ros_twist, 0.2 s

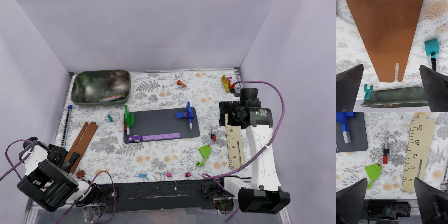R 264 -324 234, 52 1 -85, -1 -100 -1, 79. L 198 456 51, 13 -2 -99, 33 94 2, 93. Camera -81 -27 966, 48 -3 -88, -4 -100 1

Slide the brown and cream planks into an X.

right_twist: {linear: {x: -0.011, y: -0.001, z: -0.026}, angular: {x: 0.00, y: 0.01, z: 0.01}}
right_gripper: {position: 0.080}
left_twist: {linear: {x: 0.007, y: 0.004, z: 0.004}, angular: {x: 0.03, y: 0.01, z: -0.02}}
left_gripper: {position: 0.094}
